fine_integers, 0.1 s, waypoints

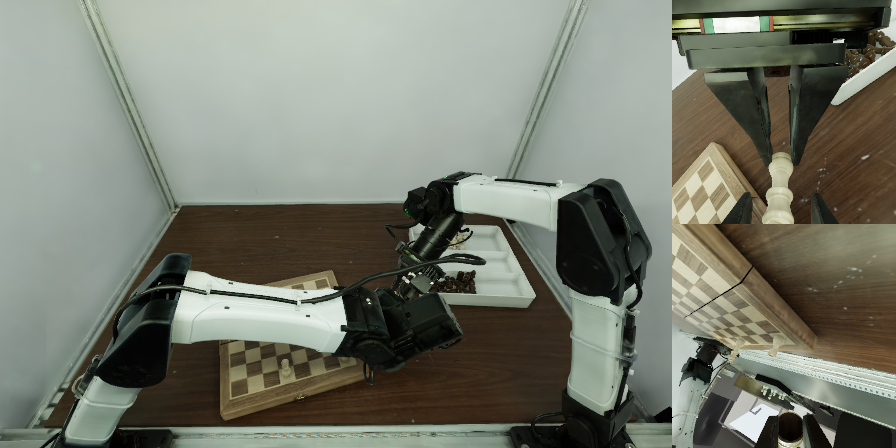R 246 -120 134, -42 56 -71, -42 -82 -40, 17. L 202 -105 152, 82 -23 -53, -48 -78 -40, 35. Camera -177 6 656, 78 0 -63, -1 -100 -1
24626,-11965,13358,-24664,4053,7421,1709,20226,-10502,15165,-24666,9920,-14666,3497

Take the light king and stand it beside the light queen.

24707,-11924,13347,-24730,3930,7365,256,20422,-10560,15083,-24745,10144,-14655,3522
